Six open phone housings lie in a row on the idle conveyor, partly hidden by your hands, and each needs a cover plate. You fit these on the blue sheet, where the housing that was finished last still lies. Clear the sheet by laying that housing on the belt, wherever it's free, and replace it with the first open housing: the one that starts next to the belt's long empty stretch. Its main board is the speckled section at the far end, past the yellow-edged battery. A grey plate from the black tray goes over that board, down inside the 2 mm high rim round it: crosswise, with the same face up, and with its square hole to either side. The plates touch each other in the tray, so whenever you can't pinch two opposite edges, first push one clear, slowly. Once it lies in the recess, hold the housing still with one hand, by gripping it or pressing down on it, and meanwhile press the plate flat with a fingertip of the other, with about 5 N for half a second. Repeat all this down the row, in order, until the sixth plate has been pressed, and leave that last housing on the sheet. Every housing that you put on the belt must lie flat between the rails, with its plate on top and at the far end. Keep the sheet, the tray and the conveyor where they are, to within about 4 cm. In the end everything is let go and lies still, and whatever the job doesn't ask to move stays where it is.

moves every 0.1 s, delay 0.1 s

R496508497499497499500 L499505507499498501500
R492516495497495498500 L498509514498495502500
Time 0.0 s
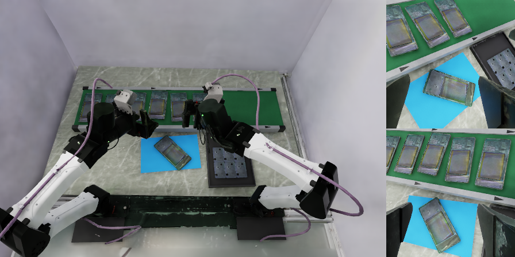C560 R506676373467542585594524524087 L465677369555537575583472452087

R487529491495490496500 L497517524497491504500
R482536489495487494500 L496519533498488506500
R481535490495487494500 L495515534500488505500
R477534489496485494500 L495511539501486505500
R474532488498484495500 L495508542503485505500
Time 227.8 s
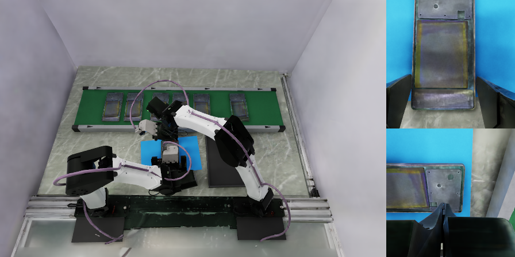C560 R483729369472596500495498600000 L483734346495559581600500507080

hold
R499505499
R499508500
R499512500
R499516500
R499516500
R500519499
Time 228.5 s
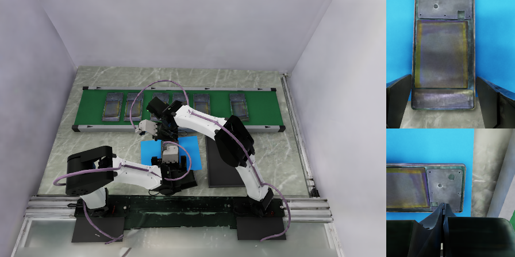C560 R483729369471596500494498600000 L483734346495559581600500507080

R500520499
R500521499
R500522499
R501524499
R501524499
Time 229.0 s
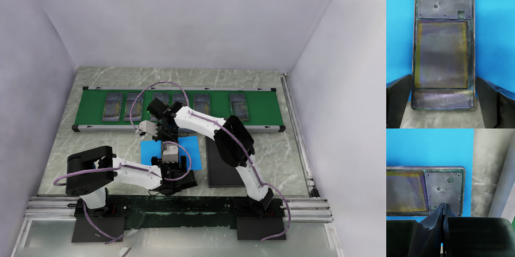C560 R482731369470595501494498600000 L483734346495559581600500507080

R501522498
R501520499
R502519498
R502520498
R503520498
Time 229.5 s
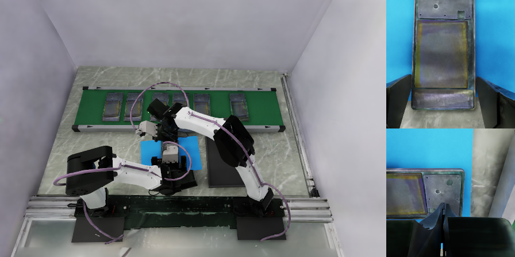C560 R482732370470595501494497600000 L483734346495559581600500507080

R502518498
R501515499
R501512499
R501510499
R501510499
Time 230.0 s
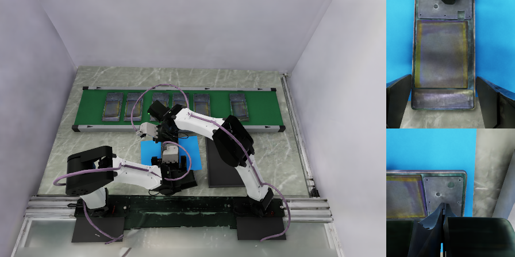C560 R482734369470595501494498600000 L483734346495559581600500507080

R501509499
R501509499
R501509499
R501509499
R501509499
R501509499
R501509499
R501508499
R501509499
R501509499
R501501499
R501493499
R506479500 L500500500500500500514
R511465500 L500500500500500500507
R511466500 L500500500500500500507
R522462503500500500540
R531458504501499501540
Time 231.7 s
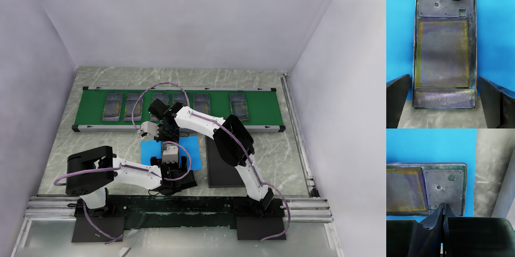C560 R485732369473596498496501600006 L482734346494560580600501507085

R537455504502498502540
R544451503503498502540 L502491501
R545451502503497502540 L503483501
R537459499502497502532 L501469500
R529466497502497501510 L500458499
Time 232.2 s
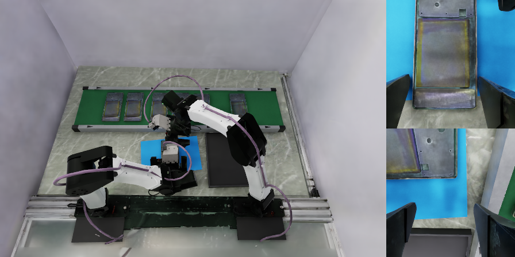C560 R499724373472596500497500600082 L482734345494560579600502506086

R520473495501497501500 L500455500
R513477493501497501500 L499452502504499496500
R508478493501497501500 L498455503506499495500
R506477493501497502500 L498459503506499494500
R505476493502497502500 L500461504507498493500
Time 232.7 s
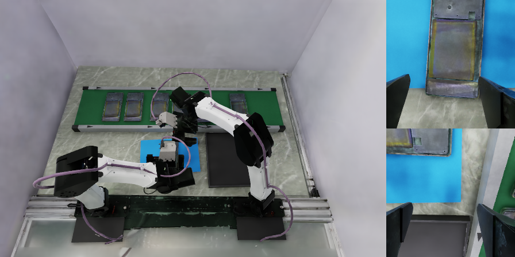C560 R503723374473596499497500600086 L477726343491564576600508505086

R505476494502498502500 L503464505507498492500
R504476493502498502500 L506468506507498492500
R504478495 L508468506508498492500
R503484496 L509468506508499491500
R502493498 L509467506508499490500
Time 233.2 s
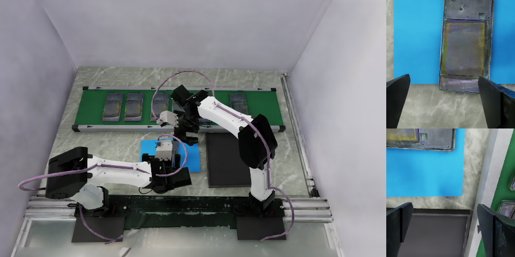C560 R504717372471596500495498600086 L474723342490564576599510505086

L507466507508498490500
R499503501 L508468507508498490500
R499503501 L509472508508498491500
R498503502 L512474508508498491500
R498503502 L513474509508499490500
